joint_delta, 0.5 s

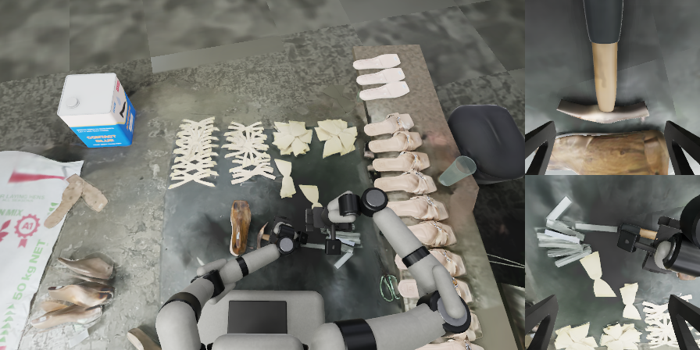R joints -58 71 -48 -112 -15 -60 -82, 365 -211 400, -2 2 -100, 2 100 2, 89. L joints -20 -4 -63 -74 -76 49 -88, 411 -73 97, 5 17 -98, -97 25 0, 88. Camera 80 7 1387, 43 -2 -90, 0 -100 2

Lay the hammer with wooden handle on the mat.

R499499499501499500501500 L529460551601502437582471
